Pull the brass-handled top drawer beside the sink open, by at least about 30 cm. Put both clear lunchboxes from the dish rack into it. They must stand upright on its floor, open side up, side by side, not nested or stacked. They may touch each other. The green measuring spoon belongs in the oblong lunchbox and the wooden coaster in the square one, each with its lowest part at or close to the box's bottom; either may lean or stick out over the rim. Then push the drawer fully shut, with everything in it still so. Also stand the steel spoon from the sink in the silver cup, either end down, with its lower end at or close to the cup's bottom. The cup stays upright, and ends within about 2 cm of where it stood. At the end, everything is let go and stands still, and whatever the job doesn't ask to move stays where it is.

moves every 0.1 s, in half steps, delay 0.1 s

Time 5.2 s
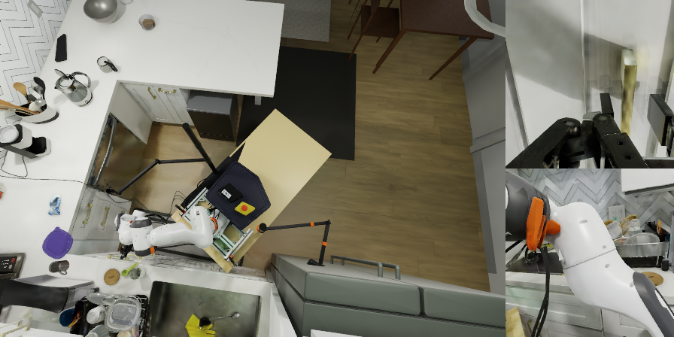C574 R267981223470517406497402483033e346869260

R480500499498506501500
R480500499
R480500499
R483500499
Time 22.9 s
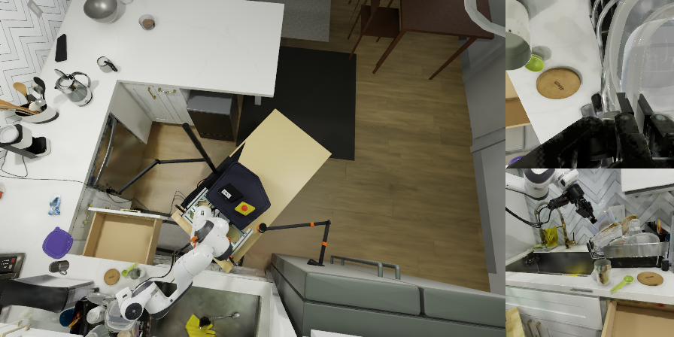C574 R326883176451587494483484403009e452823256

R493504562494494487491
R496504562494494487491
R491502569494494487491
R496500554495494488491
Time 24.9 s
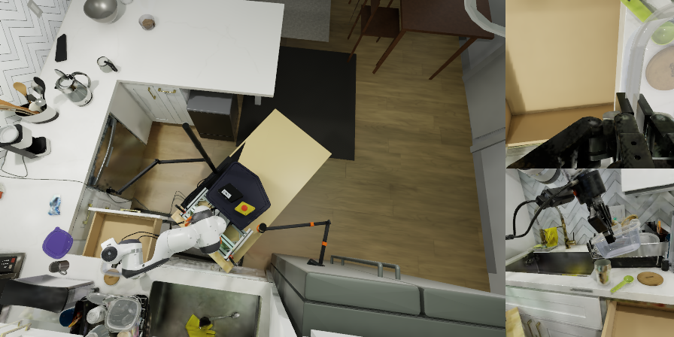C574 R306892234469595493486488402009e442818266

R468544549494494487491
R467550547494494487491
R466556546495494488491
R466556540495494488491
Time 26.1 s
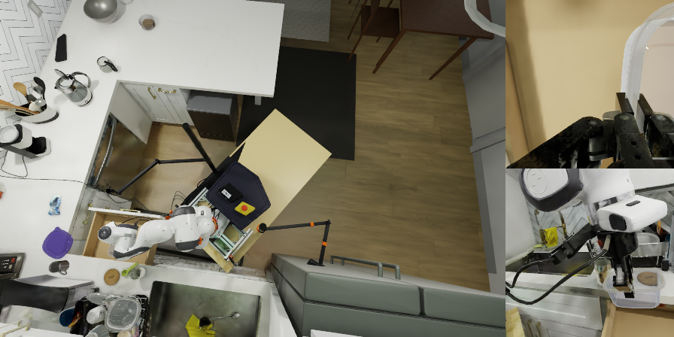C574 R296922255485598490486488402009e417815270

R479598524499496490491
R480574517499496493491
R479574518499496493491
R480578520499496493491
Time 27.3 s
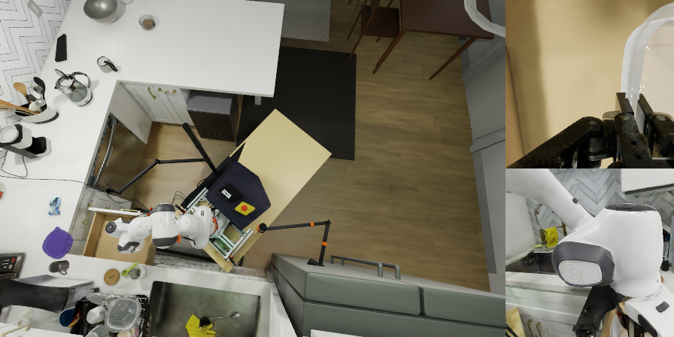C574 R293958263495599490486490401009e389821273

R472590517500496494491
R473578515499496496491
R475572511
R477562507
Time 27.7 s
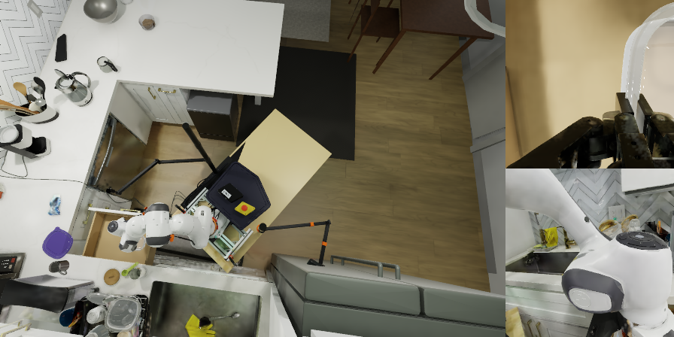C574 R292969265498600490486490401009e380826274

R480554504
R481548503
R484540503
R484534503
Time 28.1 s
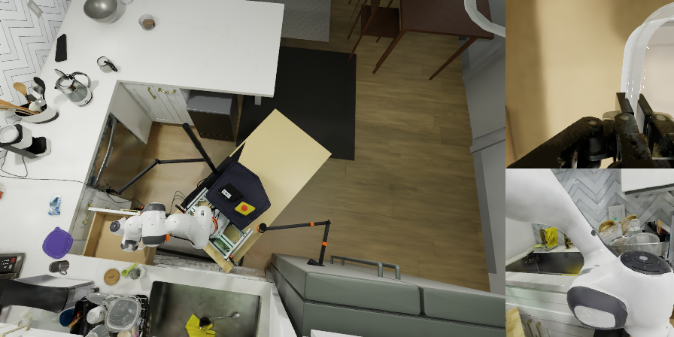C574 R291976265498600490487490401009e374829275

R484530503
R483528502
R484528500
R486530502
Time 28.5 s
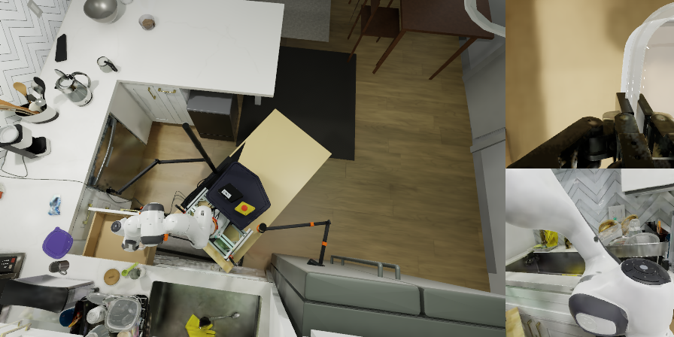C574 R291980266498600490487490401009e372831275

R486526502
R486520502
R484514500
R484510500
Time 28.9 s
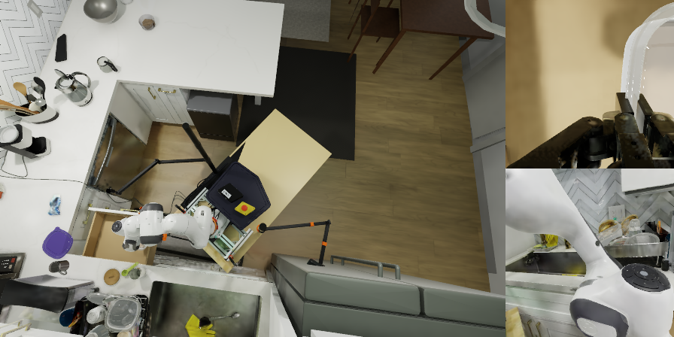C574 R291982266498600490487490401009e370833275

R486508502
R490508501
R493508501
R497506500
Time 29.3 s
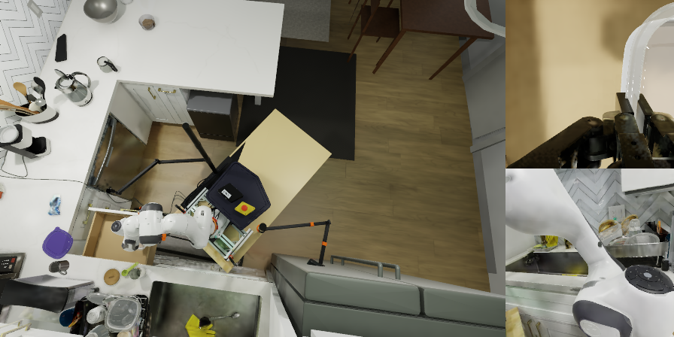C574 R289983266498599490488490401009e369833275

hold
R504500499
R506500498
R506500498
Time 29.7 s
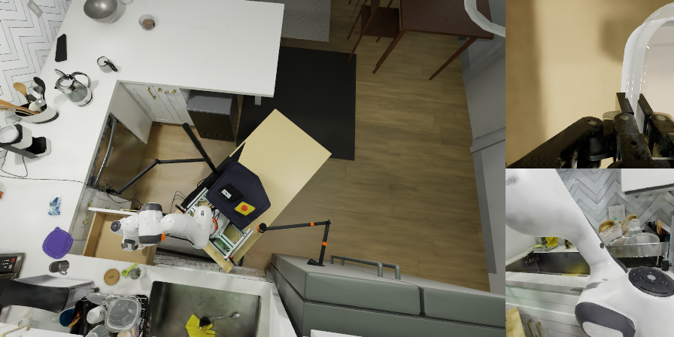C574 R289983266498599490488490401009e368834276

R506500498
R506500498
R504500499
R504500499
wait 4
R502498499500500500521
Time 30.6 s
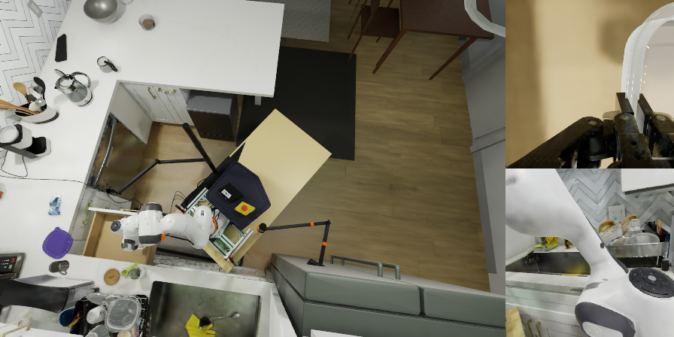C574 R289984266499599490488490401009e368834276

R502498499500500500521
R502498499500500500521
R500498500500500500511
hold
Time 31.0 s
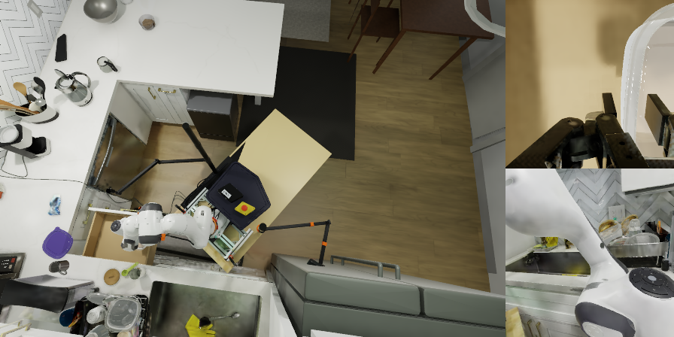C574 R289984266499599490488490401030e368834276

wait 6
R500450500
R500404500
R505362490
R508334482501502504500
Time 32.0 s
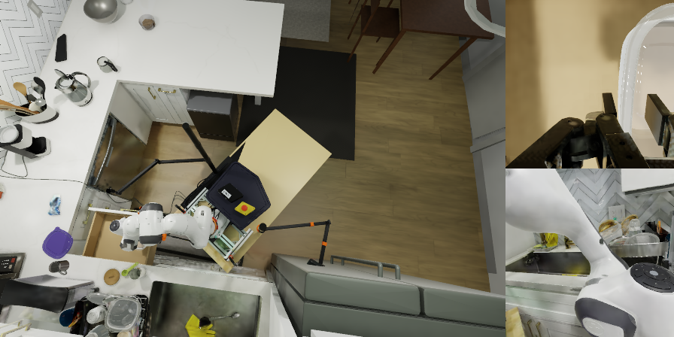C574 R289979266500599489488489401030e372832275

R524330461501504507500
R539340445499508508500
R554356431499510508500
R560364426498510510500
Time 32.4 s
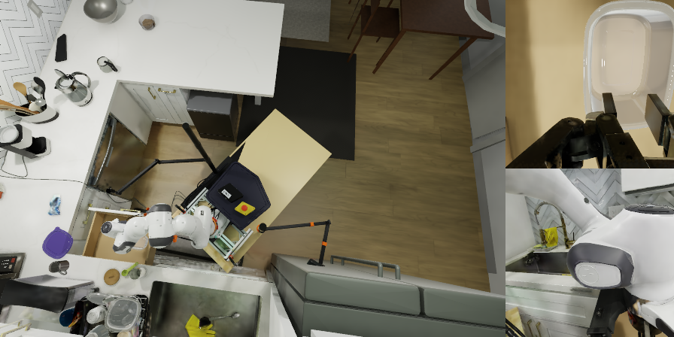C574 R289955260497599488489488401030e387822273

R562368425498512510505
R560368426499512511505
R560368429499512511506
R557368429499512511500
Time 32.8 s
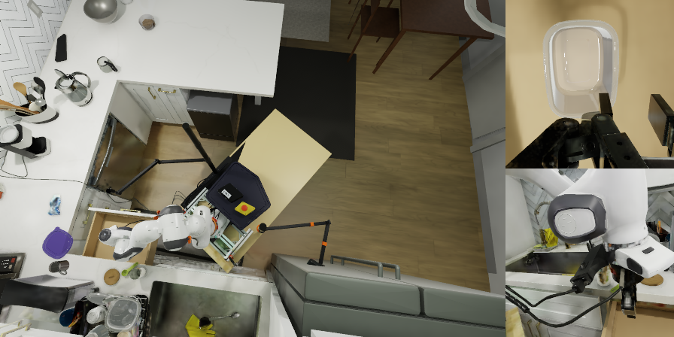C574 R296936247492599486487485402035e405817270

R556372427498512513500
R555378426498512513500
R552390420496512514500
R553400414496512514500
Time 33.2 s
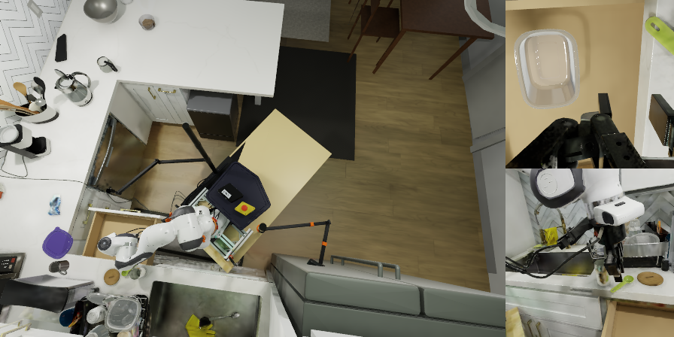C574 R303916234486598484485482403036e422815270

R548422418496510514500
R542438423496510514500
R537454433495508512500
R532464433495508512500
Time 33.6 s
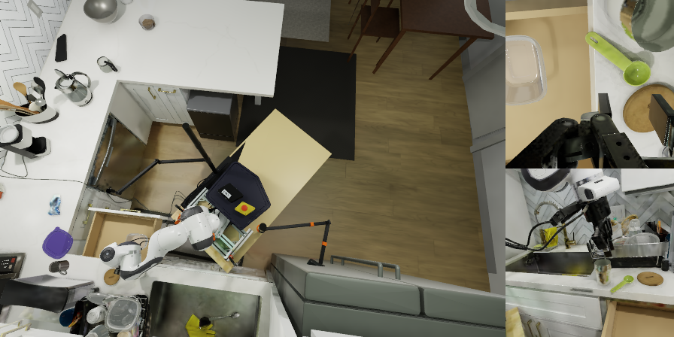C574 R310904220480596481485478404036e433816270

R529468430493508514500
R525470425495508515500
R527476421493508517500
R527480418492508518500
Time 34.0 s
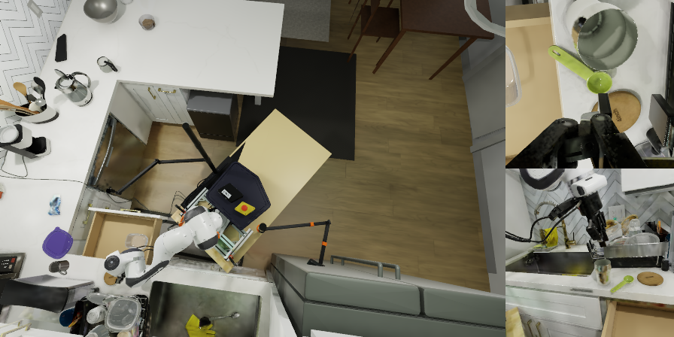C574 R315899207476595478486474405036e438817270

R527482418492506518500
R518488445493506514500
R517488443493506514500
R517486437492508515500
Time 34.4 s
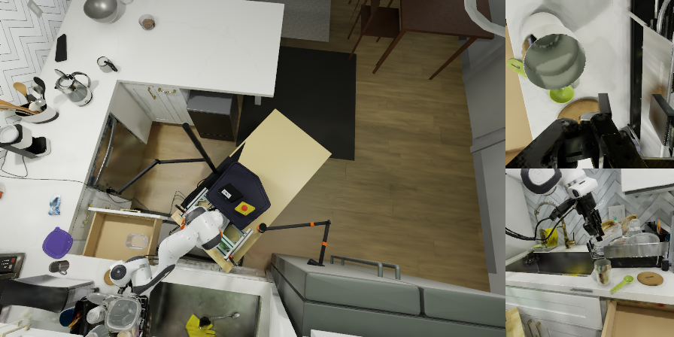C574 R319897195471592474488470406036e440817270

R521486423492508518500
R518488439492506515500
R514500434492506515500
R507508438492506515500
